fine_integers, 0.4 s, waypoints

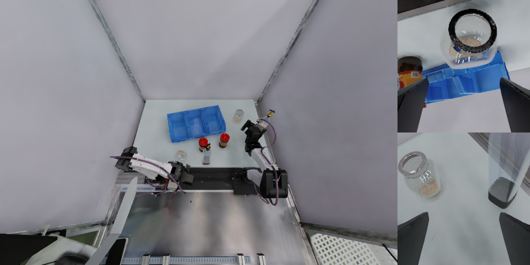R 333 -368 169, 86 -43 -25, -48 -86 -16, 88. L 67 152 124, 43 10 -90, 15 97 18, 87. Camera -196 20 977, 52 1 -86, 1 -100 0
33310,-36819,16868,22354,-7329,17967,8760,6747,15213,12449,2583,26902,2008,8675

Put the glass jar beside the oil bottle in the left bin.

33315,-36823,16886,22348,-7333,17973,8760,7019,16586,11636,3771,26343,3122,8731
